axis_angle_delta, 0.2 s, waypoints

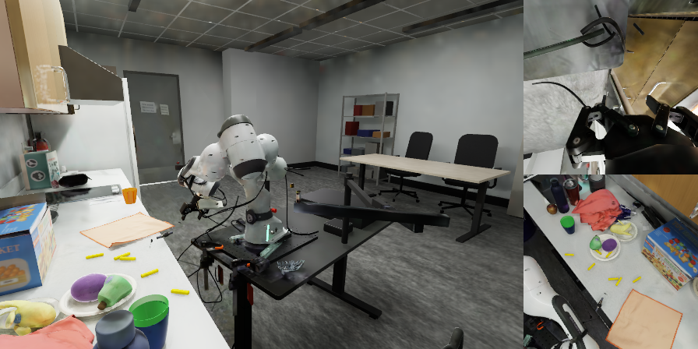R 169 -333 98, 19 -44 -88, 97 -3 23, 88. Camera 811 850 612, -68 -70 -21, -71 70 0

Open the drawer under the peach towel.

position: -0.3 0.0 -0.8; rotation: 0.82 0.02 -0.58 1.7
